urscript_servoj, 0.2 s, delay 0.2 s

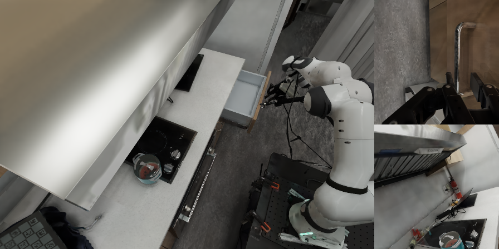R joints -61 55 -16 -79 50 121 -14, 305 -653 100, 44 16 -88, 89 1 45, 29. Camera 410 357 1065, 24 -51 -83, -90 -43 0
servoj([-1.0621, 0.9602, -0.2847, -1.3742, 0.8805, 2.1068, -0.2478])
rq_move(171)

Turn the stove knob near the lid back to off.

servoj([-1.1210, 1.0844, -0.3036, -1.0696, 0.7952, 1.9350, -0.1191])
